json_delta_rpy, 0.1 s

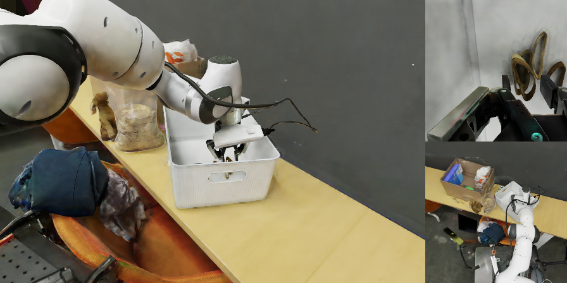R 803 -155 42, 19 -4 -98, -66 74 -15, 41. Camera 172 -446 549, 73 42 -54, 52 -85 5

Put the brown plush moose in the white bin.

{"arm": {"position": {"x": -1.1, "y": 6.2, "z": 23.7}, "rotation": {"roll": -0.2, "pitch": -0.2, "yaw": 0.1}, "grip": 0.74}}
